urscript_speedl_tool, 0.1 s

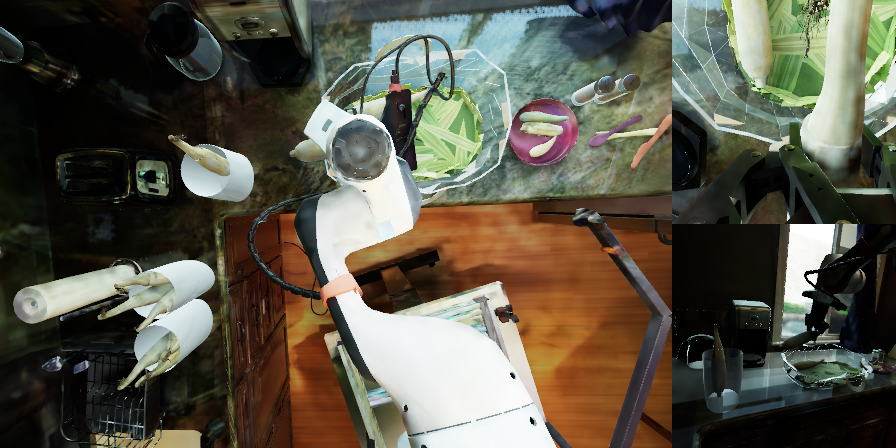R -6 646 144, -3 97 24, 16 25 -96, 41. Camera 1066, -7 100 -6, 100 7 0

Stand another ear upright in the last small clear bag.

speedl(in_tool([-0.107, -0.069, -0.174, 0.22, 0.42, -0.50]), a=5)
rq_move(251)
